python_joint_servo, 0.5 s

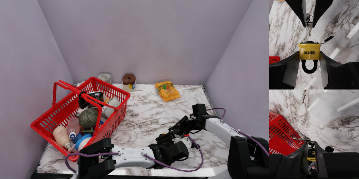R joints -2 90 52 -31 -33 52, 304 -193 85, 30 54 -79, -63 -50 -59, 17. L joints -75 116 79 -6 -42 10, 241 -137 100, 78 -35 -51, -62 -54 -57, 44. Camera -79 30 826, 70 1 -72, 2 -100 1
right.servo_j([-0.031, 1.574, 0.907, -0.544, -0.573, 0.906])
right.gripper.move(0.017)
left.servo_j([-1.310, 2.031, 1.386, -0.108, -0.735, 0.167])
left.gripper.move(0.044)

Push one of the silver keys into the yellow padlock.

right.servo_j([-0.013, 1.547, 0.885, -0.555, -0.575, 0.938])
right.gripper.move(0.002)
left.gripper.move(0.030)
